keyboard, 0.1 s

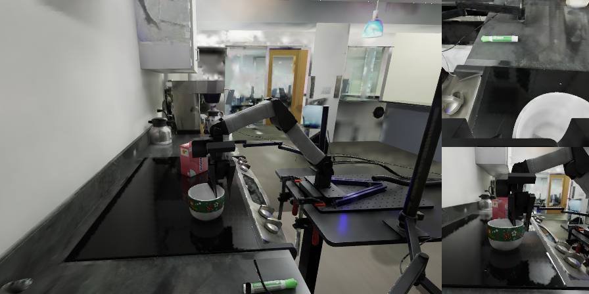R 6 373 662, 15 56 -81, -99 2 -16, 41. Camera 441, 0 29 96, 100 0 0

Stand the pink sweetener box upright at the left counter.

> r13 w4 e2
